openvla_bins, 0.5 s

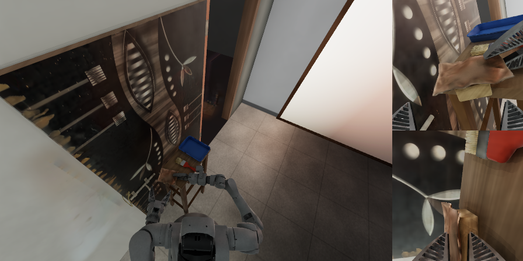R -153 342 1158, -96 -1 29, 22 64 73, 24. L -247 417 1090, 4 -50 87, 94 30 13, 119. Camera 906, 1 -62 -78

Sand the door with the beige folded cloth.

128 129 129 128 129 127 10 128 128 128 128 128 128 253
